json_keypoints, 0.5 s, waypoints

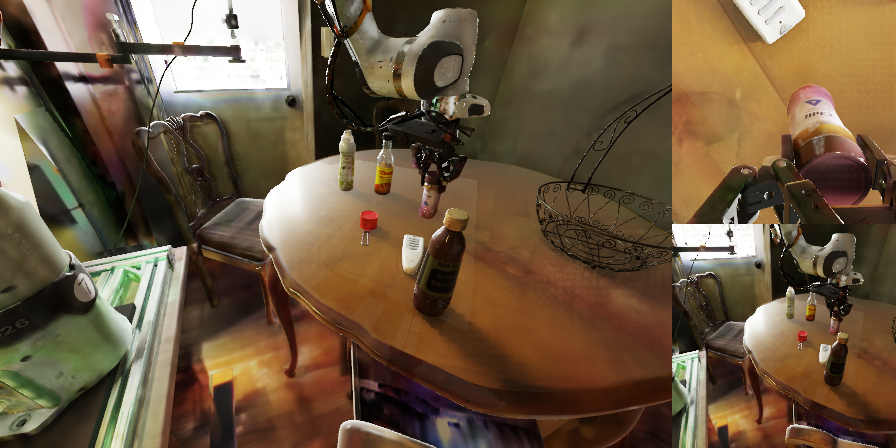R 709 157 138, 15 2 -99, -22 98 -1, 50. Camera 257 -315 414, 31 78 -55, 93 -36 1
{"arm": {"points": [691.0, 154.4, 256.3, 716.2, 122.8, 138.0, 701.1, 191.1, 137.2]}}

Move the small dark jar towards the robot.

{"arm": {"points": [685.4, 153.3, 266.9, 704.3, 141.8, 148.0, 697.9, 170.9, 147.9]}}
